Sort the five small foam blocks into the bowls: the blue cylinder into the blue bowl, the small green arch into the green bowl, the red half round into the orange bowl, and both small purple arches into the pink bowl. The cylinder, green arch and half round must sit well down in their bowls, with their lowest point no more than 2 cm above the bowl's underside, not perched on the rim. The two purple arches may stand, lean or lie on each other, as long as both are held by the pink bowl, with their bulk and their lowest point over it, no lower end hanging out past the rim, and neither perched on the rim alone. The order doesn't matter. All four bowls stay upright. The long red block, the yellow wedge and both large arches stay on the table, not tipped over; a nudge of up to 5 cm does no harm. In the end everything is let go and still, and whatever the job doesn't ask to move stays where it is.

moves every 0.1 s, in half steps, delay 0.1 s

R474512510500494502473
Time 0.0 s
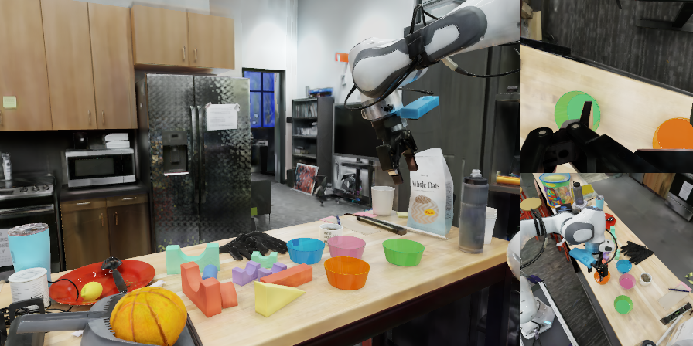C508 R592537464535594496431523431088e623464361

R448524523498490506473
R424534531498486508476
R432530529496488508485
R428528531496486508494
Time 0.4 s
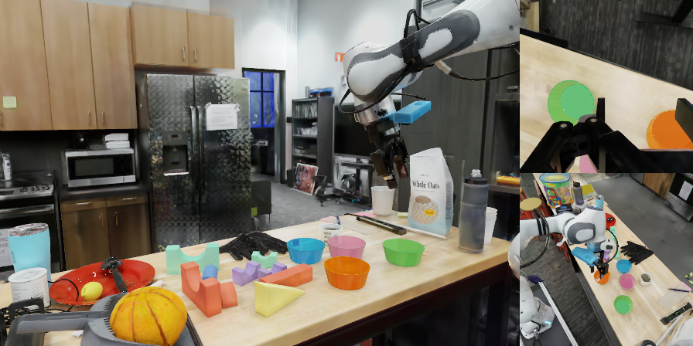C508 R585541466533594498434521428061e621464364

R422526537496484510500
R412528541496482512500
R428522533498486508500
R426524535496486508500
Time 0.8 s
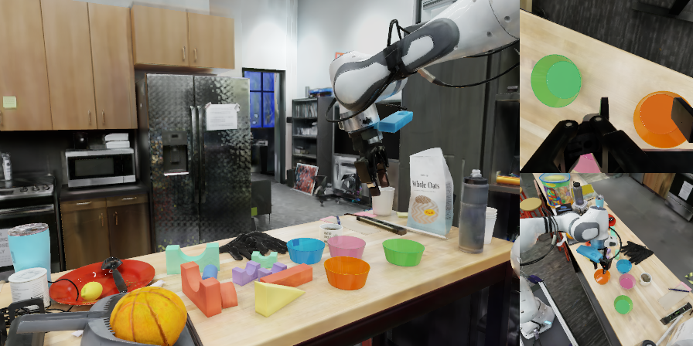C508 R575546471530596499439518423061e618463370

R422524537496484510500
R412528541496482512500
R428522535496486510500
R424524535496486508500
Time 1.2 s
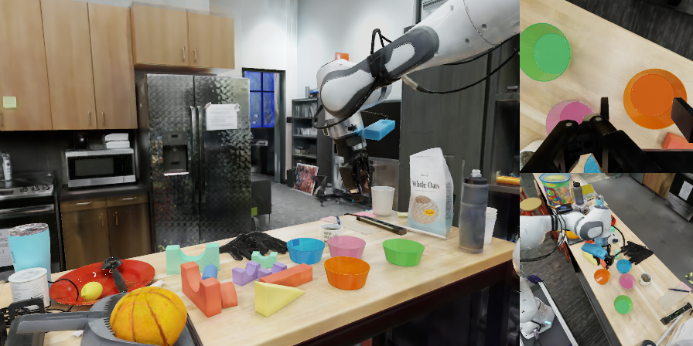C508 R565551475526597500444515419061e613463376

R420526537496486510500
R410528541496484510500
R426522535496486510500
R424526537496486510500
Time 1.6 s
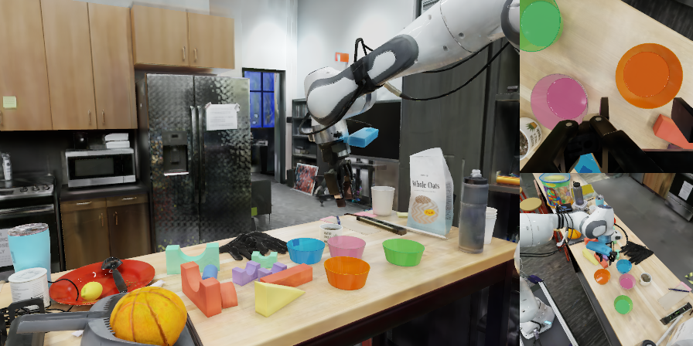C508 R554555479522597501449512415061e608464382

R420526539496484510500
R410530541498482510500
R424524533498486508500
R422526535496486510500
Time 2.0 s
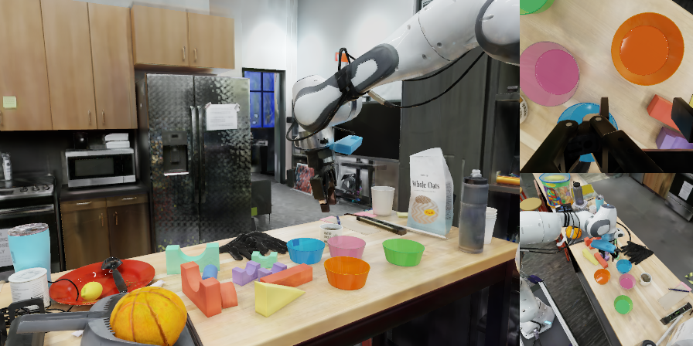C508 R544560483519598502455510411061e602466388

R418526537496484510500
R410530543496482512500
R426524535498486510500
R422526537496486510500
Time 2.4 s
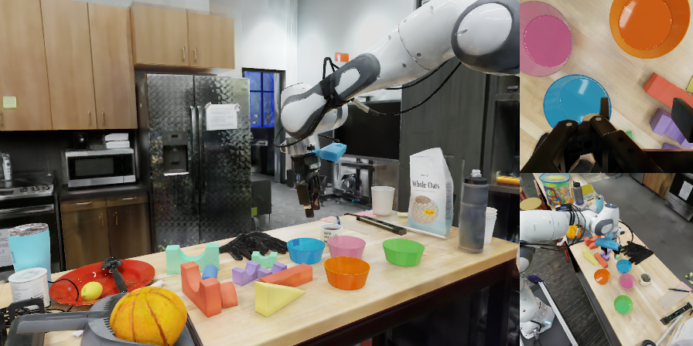C508 R534565487514599502461507408061e597469394

R418528537496484510500
R408530541496482512500
R424524537498486510500
R422528537498486510500
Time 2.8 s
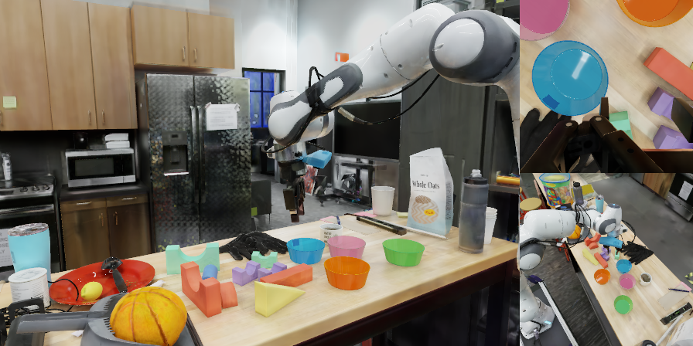C508 R524569491510599502467505406061e591472400

R418532539496484510500
R412532539496484512500
R422528537496486510500
R432530533498486510500
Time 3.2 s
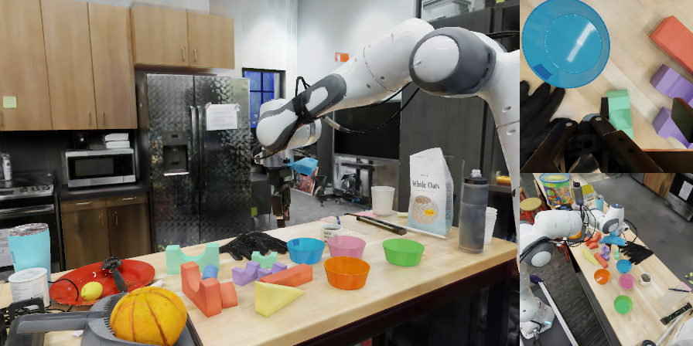C508 R514574495507600501473503404061e586477406

R442530529498488508500
R450526525498490508500
R456522522498490508500
R462518520498492508500
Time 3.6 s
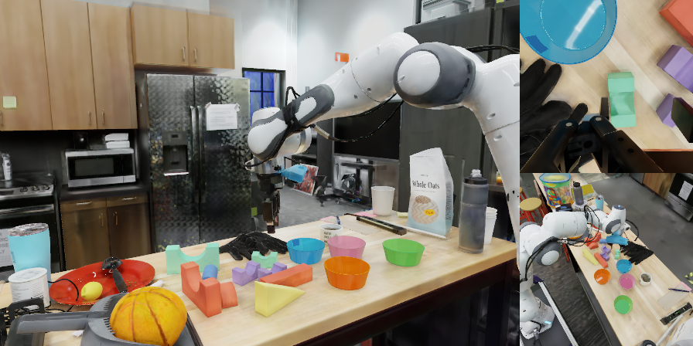C508 R508579498505600501478502402061e582481410

R466514516498492508500
R470512514498494506500
R472510514498494506500
R472508514498494506500
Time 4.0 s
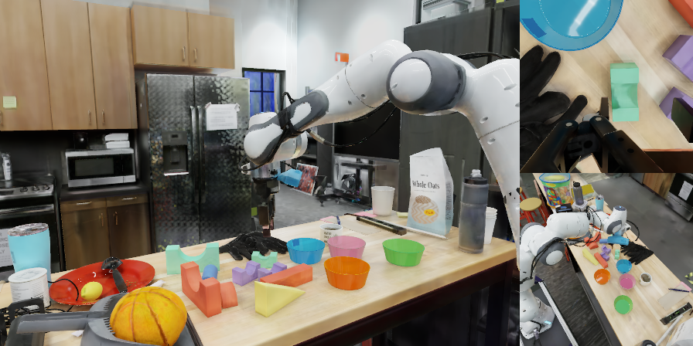C508 R505582500504600500481501402061e580483413

R472508512498494508500
R476506510500496506500
R482502510500496506500
R486500508
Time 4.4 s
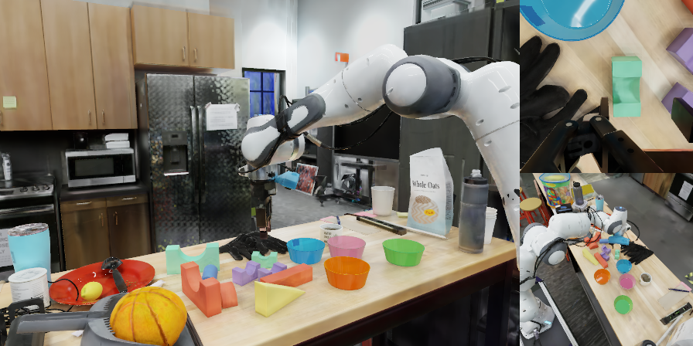C508 R503583500503600501482501402061e579485414

R488498508
R490496506
R490496506
R492498506
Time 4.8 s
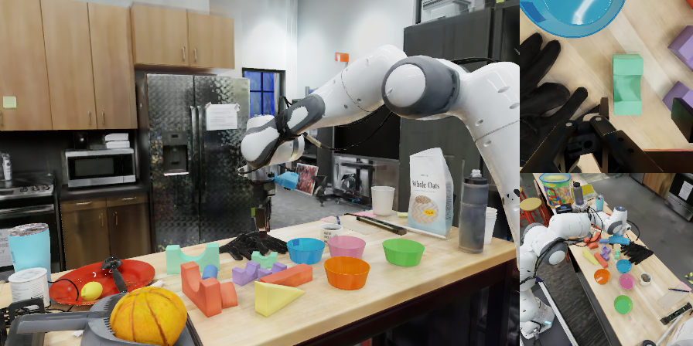C508 R503583501502600501483501401061e579485414

R494500504
R496500502
hold
hold
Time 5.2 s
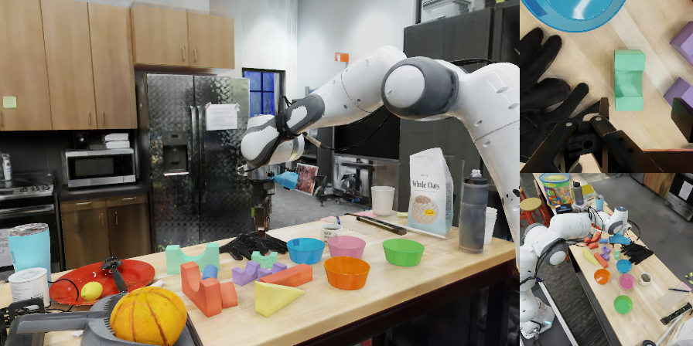C508 R502583501500600500483500401061e578486415

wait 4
R502530500
R504558502500498500500
R504580502500496500500
R506572500
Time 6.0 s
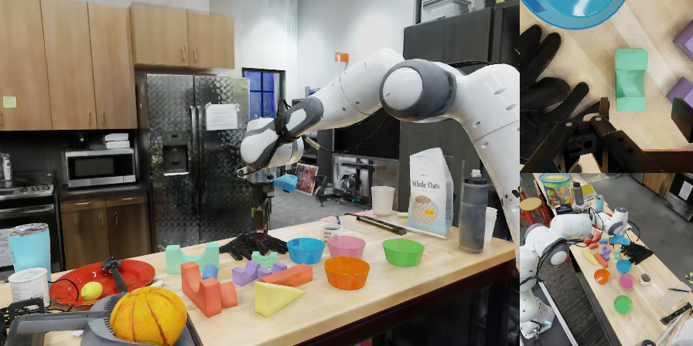C508 R501588502500600500484500401061e578487416

R508564498
R506550496
R506542494
R506536492
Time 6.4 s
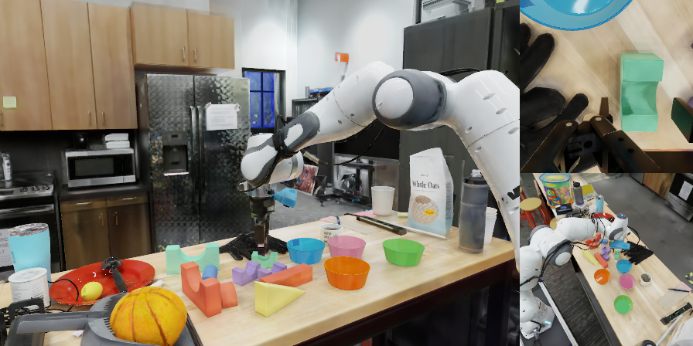C508 R501597503500600500485500401061e576490418

R508530492
R508526492
R508522494
R508522494
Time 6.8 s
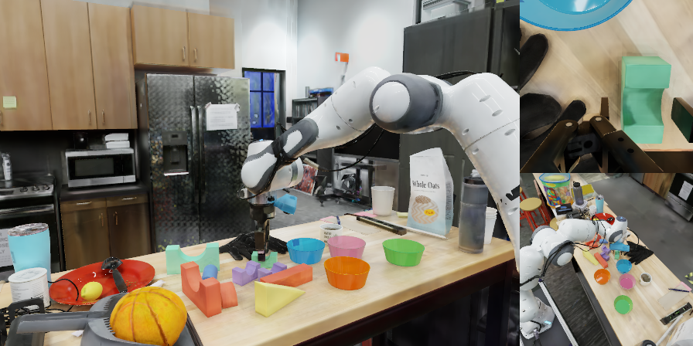C508 R501601502500600500485500401061e575492419

R508522494
R508522492
R508516492
R508510492
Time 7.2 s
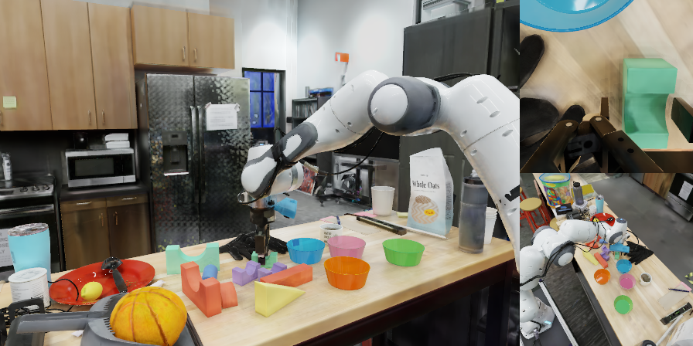C508 R501604502500600500485500401061e575493420

R508504494
R508502494
R508500494
R508498494
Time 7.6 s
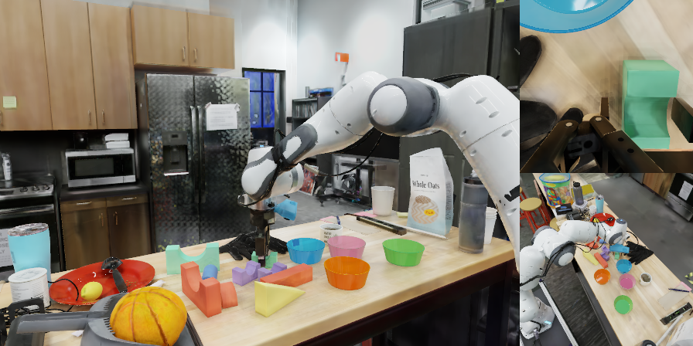C508 R501605502500600500485500401061e574493420

R506496496
R506494496
R506492498
R504494498
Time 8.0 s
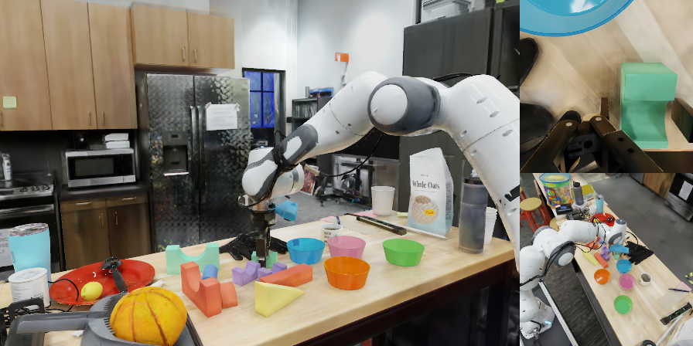C508 R502605502500600500485500401061e575492420

R504496500
hold
hold
hold
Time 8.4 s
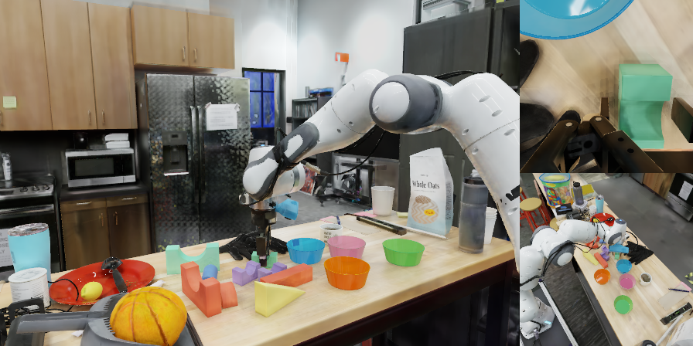C508 R502604501500600500485500401061e575492419

hold
hold
hold
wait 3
R498502502500500500460
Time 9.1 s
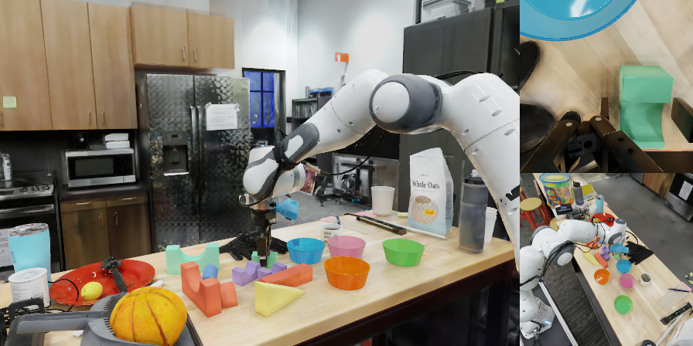C508 R502604501500600500485500401061e575492419

R498500502500500500460
R498500502500500500460
R498500502500500500460
R498500502500500500461
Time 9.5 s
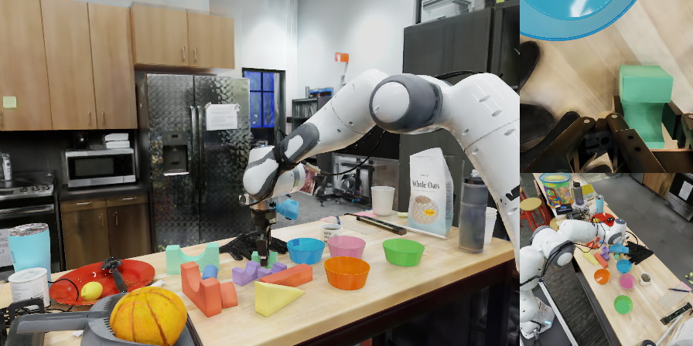C508 R502604501500600500486500401031e575492419

R498500502500500500470
R498470502500500500470
R498442502500500500470
R498414500
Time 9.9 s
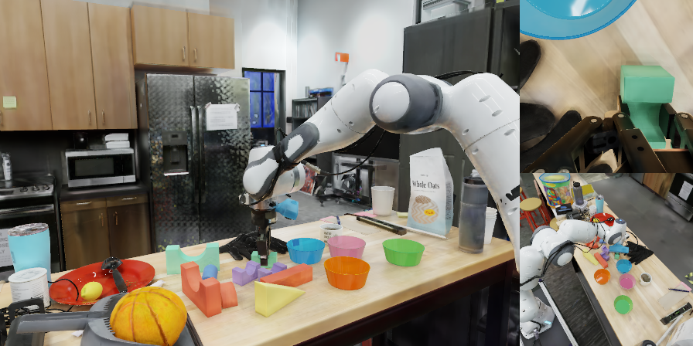C508 R502603502500600501486501401030e576491419

R502394496
R506418494
R506448492
R508480492
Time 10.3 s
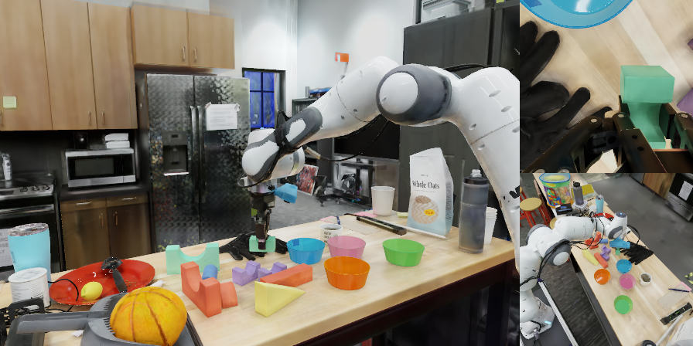C508 R501590503499600502486502401030e577488417

R506498492496500496490
R506502492496500496490
R504502492
R502500496
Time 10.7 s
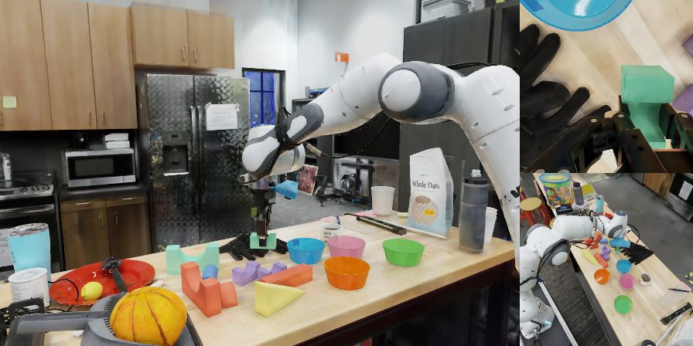C508 R502590502500600501486501401030e578487416

hold
hold
hold
hold
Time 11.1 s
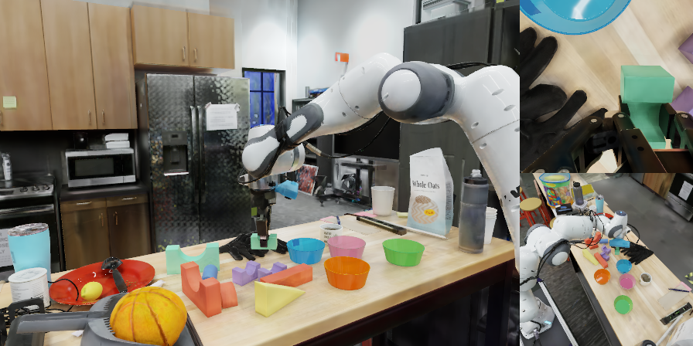C508 R502590501501600500486500401030e578487416

hold
hold
hold
hold
hold
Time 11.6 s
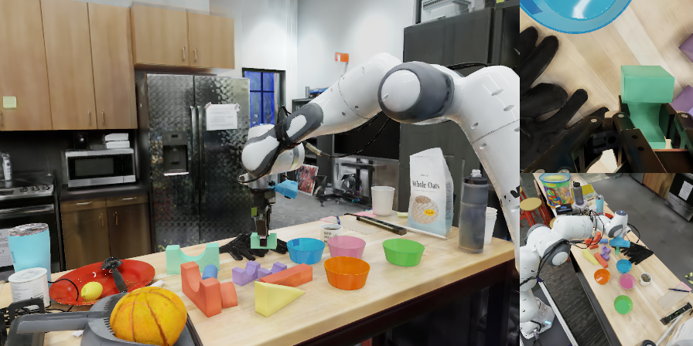C508 R502590502501600500486500401030e578487416

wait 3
R528486500
R554474499
R582462499
R576464495
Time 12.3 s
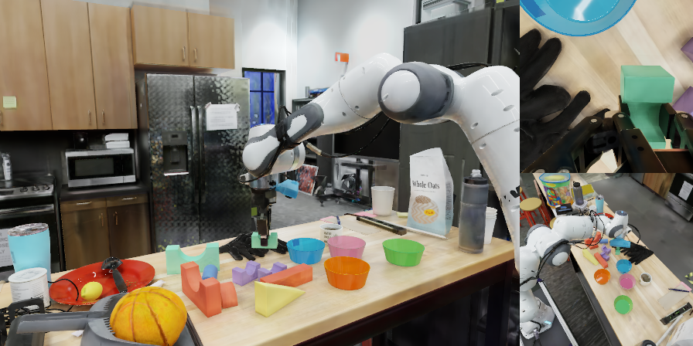C508 R505588503501600500485501401030e579486416

R590470489
R598480483
R608488481
R594490481
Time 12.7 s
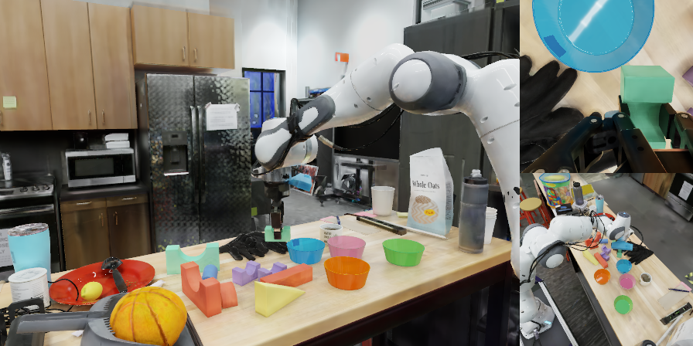C508 R517585504502600500485500401030e584482414

R594492483
R596494483
R602496483502498506490
R586496483502498506490
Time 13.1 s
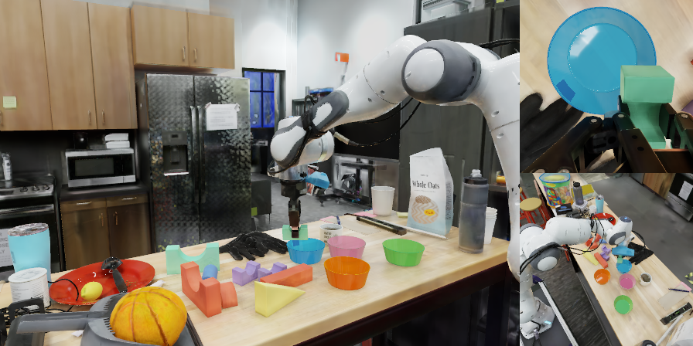C508 R530585504504600499485500401030e589478411

R588494483502498508490
R590494483502498508490
R598496483502500508490
R582496481500500508490
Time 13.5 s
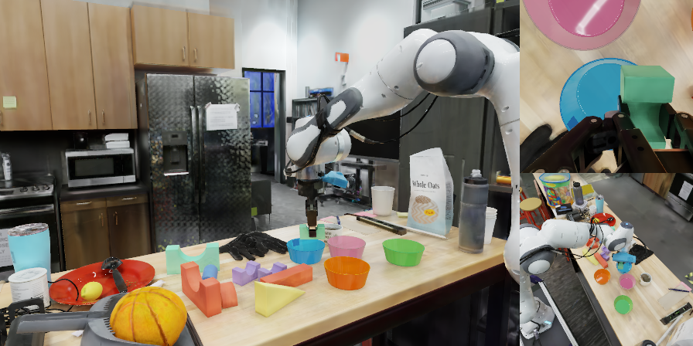C508 R543584505504600500486500401030e594475408

R582496481500500508490
R584496481502500510490
R590496483502500510490
R576496481502500510490
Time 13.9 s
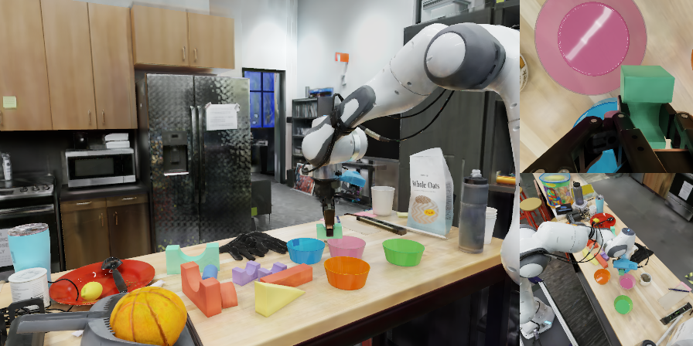C508 R555584505505600499486500401030e598473406

R578496481502500510490
R580496481502500510490
R588496483502500510490
R574496483502500510490
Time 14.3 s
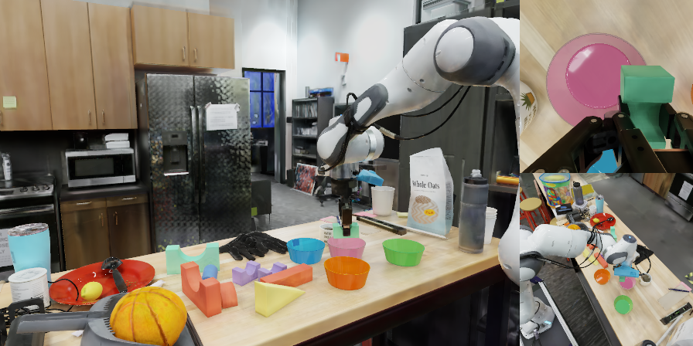C508 R568584505505600499486499401030e602471403

R576496483504500510490
R578496483504500510490
R586498483504500510490
R572496483504500510490
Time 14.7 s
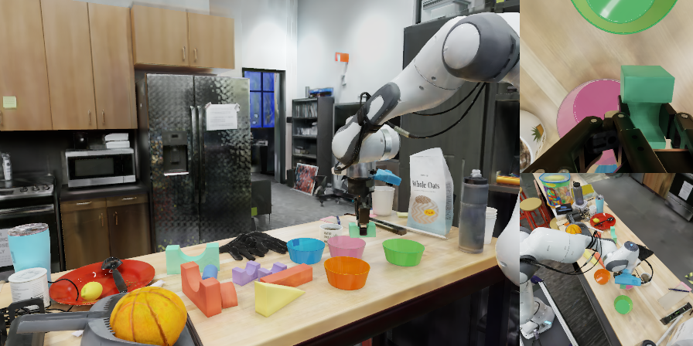C508 R580584505505600498486499401030e605470401

R574500483504500510490
R576502485504500512490
R584504485504500512490
R570504485504502510490
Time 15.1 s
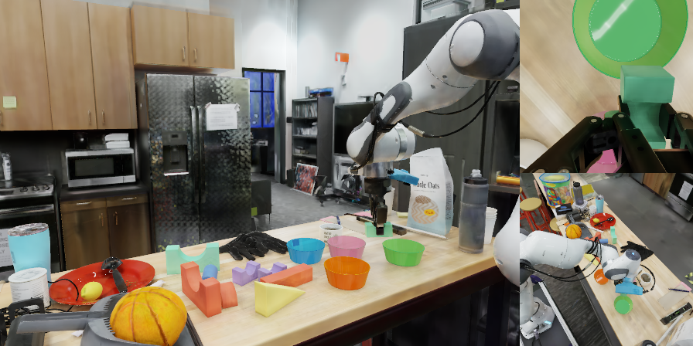C508 R593585505505600498486499401030e608469400

R568516485504502510490
R566530485504500510490
R568540487504500510490
R554536489504500510490
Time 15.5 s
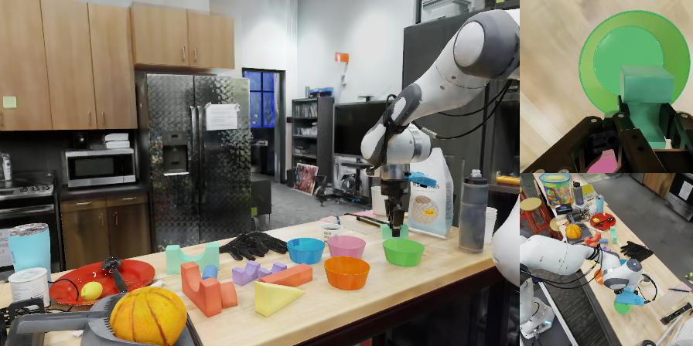C508 R604587505504600498486498401030e610469400

R532544492504502508490
R510550494506500508490
R498554494506500508490
R496550494504500508490
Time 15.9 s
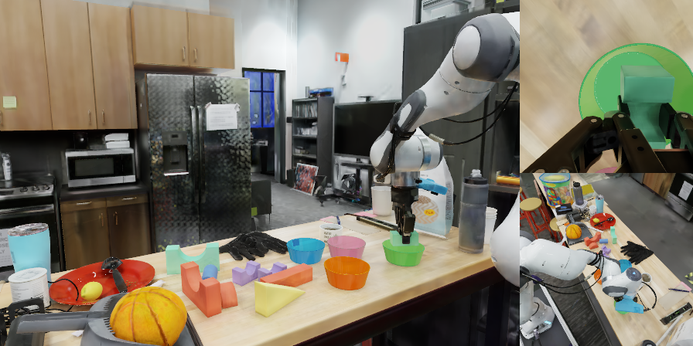C508 R609593504504600498486499401030e610470402

R496544494504502508490
R496534496504502508490
R496528496504502508490
R496524496504502508490
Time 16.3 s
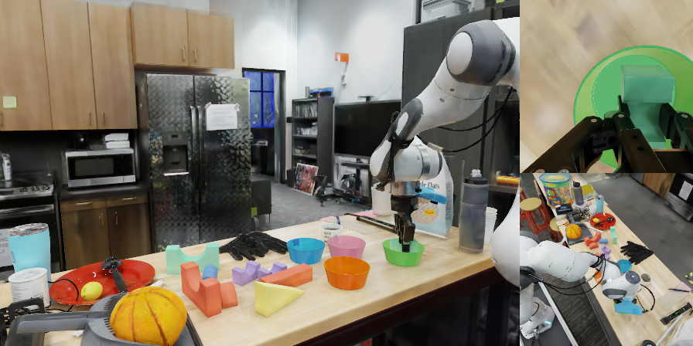C508 R609599504504600498486498401030e610471405

R496524496506502508490
R496524496506500508490
R496520494506500508490
R498514494504502506490
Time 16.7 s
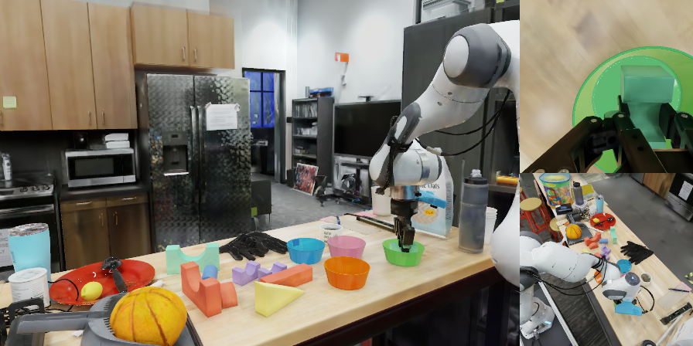C508 R608602504503600498486499401030e609472407

R498508494504502506490
R496506496504502506490
R496504496504502506490
R496504496504502506490
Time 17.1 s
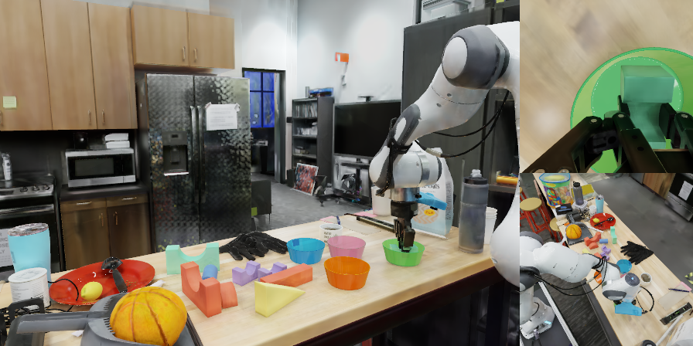C508 R608602504503600498486499401030e609472407

R498504494504502506490
R500502494
R502500494
R504496496
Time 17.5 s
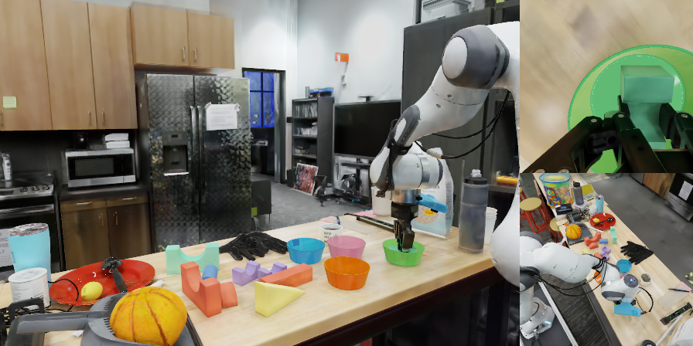C508 R608604504501600500485500401030e609472407

R502494498
R502492498
R500494498
R500496498
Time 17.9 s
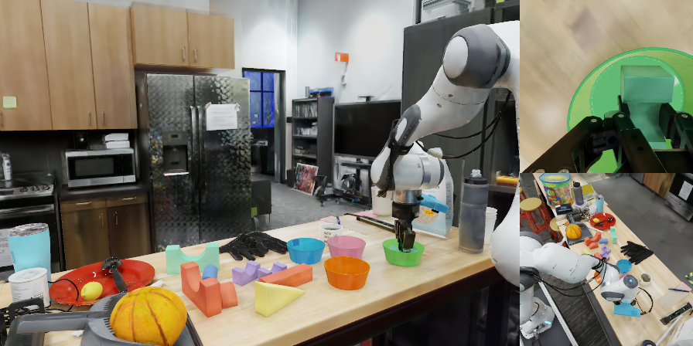C508 R608603504500600500485500401030e609472407

hold
hold
hold
hold
R500500500500500500521
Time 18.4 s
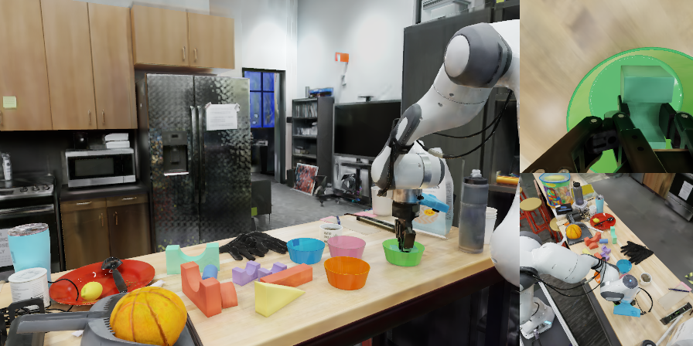C508 R608603504500600500485500401030e609471406

R500500500500500500521
R500500500500500500521
R500500500500500500514
R500500500500500500505
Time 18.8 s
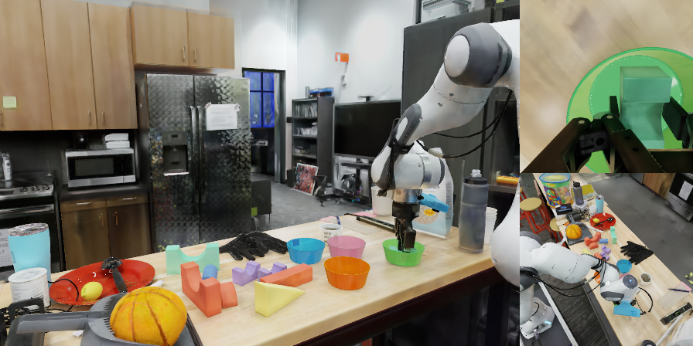C508 R608603504500600500485500401052e609471406

hold
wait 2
R494452498500494500500
R488404496500488500500
R462392490498484500500
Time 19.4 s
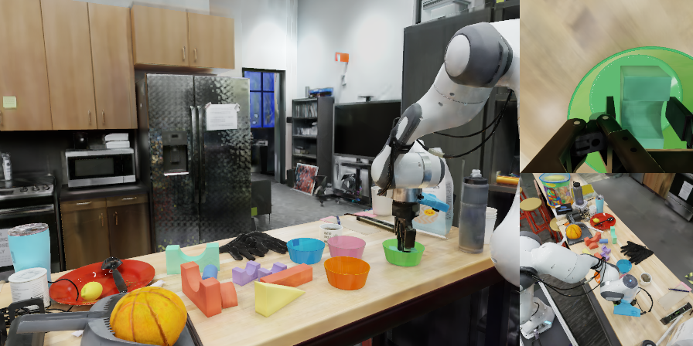C508 R608600504500600500487500401051e610470404

R440398487500480498500
R424422483500476496500
R438454485498480494500
R436476485498480494500
